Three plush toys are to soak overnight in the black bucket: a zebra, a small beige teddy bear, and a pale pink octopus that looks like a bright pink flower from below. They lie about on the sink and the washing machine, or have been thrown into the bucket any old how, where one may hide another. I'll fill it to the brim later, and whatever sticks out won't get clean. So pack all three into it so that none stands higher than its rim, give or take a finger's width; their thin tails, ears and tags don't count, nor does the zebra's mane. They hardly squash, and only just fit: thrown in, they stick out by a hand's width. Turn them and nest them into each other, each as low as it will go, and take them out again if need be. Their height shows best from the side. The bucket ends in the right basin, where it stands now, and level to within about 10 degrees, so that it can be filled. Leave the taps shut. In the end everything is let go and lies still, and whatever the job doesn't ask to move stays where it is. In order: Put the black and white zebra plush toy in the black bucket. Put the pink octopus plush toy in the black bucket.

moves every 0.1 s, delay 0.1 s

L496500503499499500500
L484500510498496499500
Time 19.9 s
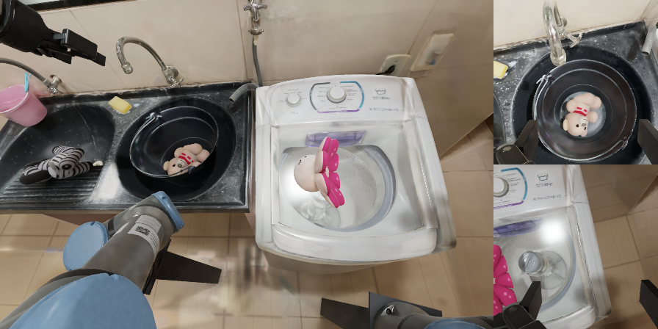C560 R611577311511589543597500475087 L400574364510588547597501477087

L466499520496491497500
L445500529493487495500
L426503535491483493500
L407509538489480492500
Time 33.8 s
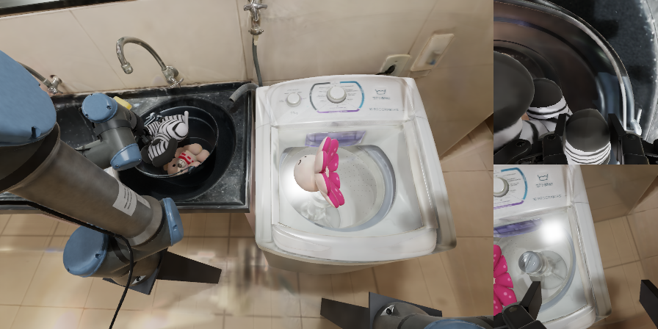C560 R611577311511589543597500475087 L381666382480589541440455567039

L502525494499489508490
L502515495500493505490
L501506498500497502490
hold
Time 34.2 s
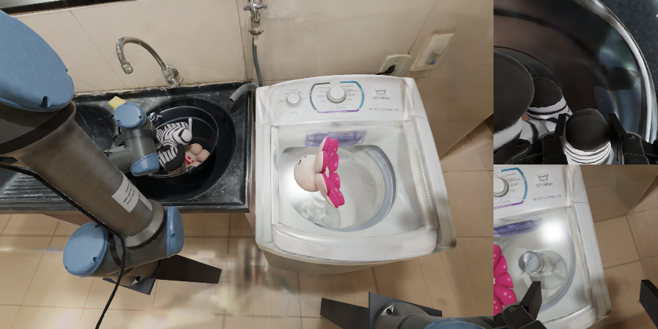C560 R611577311511589543597500475087 L382674380467587537436451559039

hold
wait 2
L499502501
L498506500
L497508500
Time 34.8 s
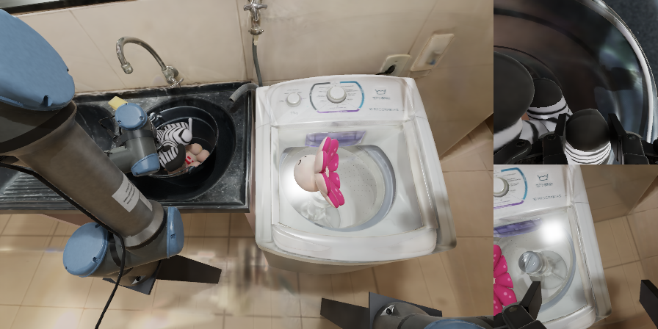C560 R611577311511589543597500475087 L382675380467587537436451559039

L497509499
L498508499
L498507498
L498506498
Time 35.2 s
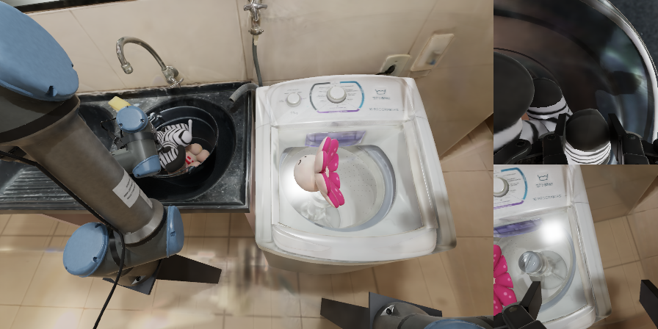C560 R611577311511589543597500475087 L381677380467587537436450559039

L498506499
L499506499
L499505499
L499504499
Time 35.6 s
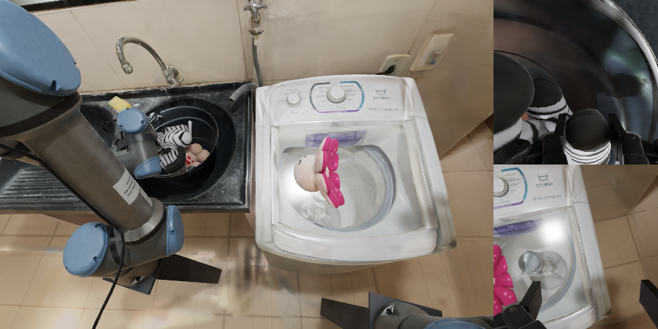C560 R611577311511589543597500475087 L380679380467587537436450559039

L499504499
L499504499
L499504499
L499504498
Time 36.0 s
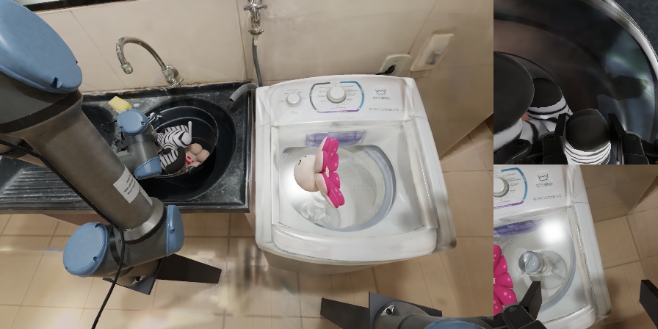C560 R611577311511589543597500475087 L380680380467587537436450559039

L500504498
L500504498
L500504499
L499504499
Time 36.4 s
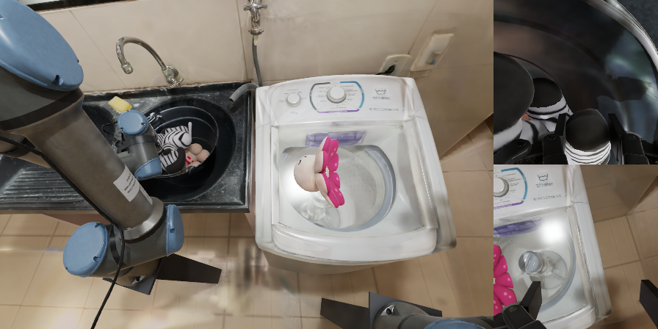C560 R611577311511589543597500475087 L379681380467587537436450559039

L499504499
L499504499
L500504499
L500503499
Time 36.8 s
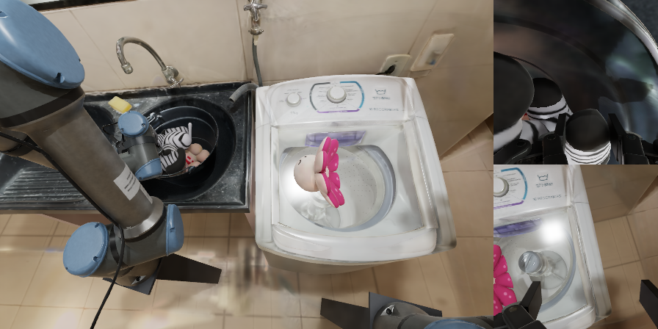C560 R611577311511589543597500475087 L379682380467587537436450559039

L500502499
hold
hold
L500501499500500501515
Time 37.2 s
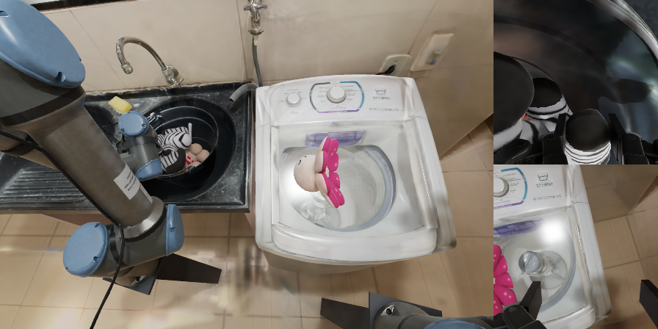C560 R611577311511589543597500475087 L379682380467587537436451559039

L500501499500500501515
L500500499500500500516
L501500500500500500509
hold
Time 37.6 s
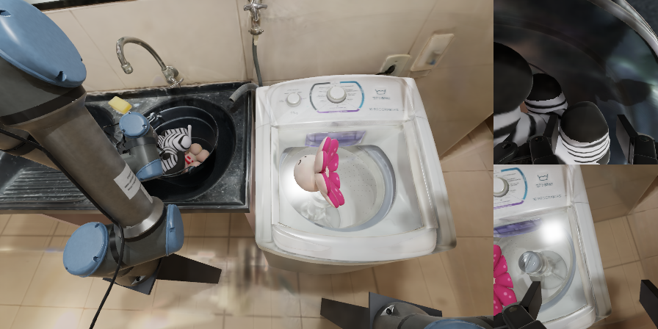C560 R611577311511589543597500475087 L379683380466587537436450559055

hold
hold
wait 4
L503491496
L507482492
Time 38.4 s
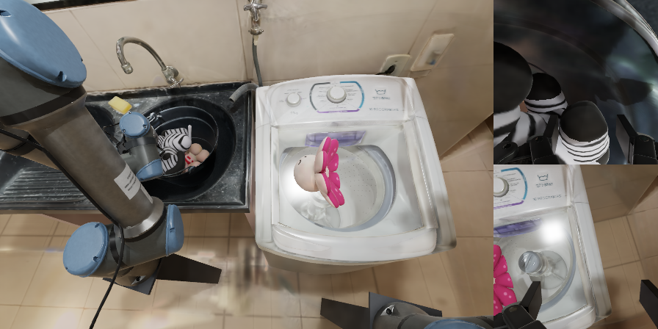C560 R611577311511589543597500475087 L379682380466587537436450559054

L510474488
L511474488
L510468486500501498500
L510463484500502496500
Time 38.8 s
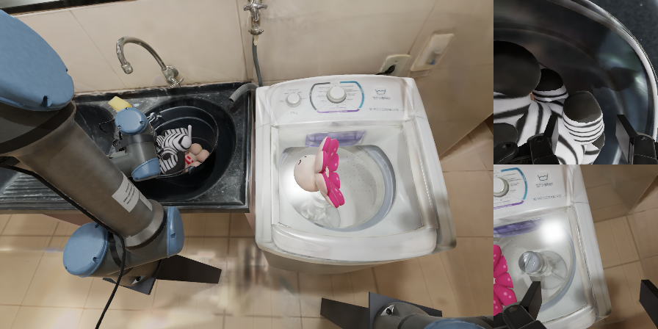C560 R611577311511589543597500475087 L382674376466587537436450559054

L507452479501504492500
L506446476502506489500
L504441473502507487500
L504442474502508487500
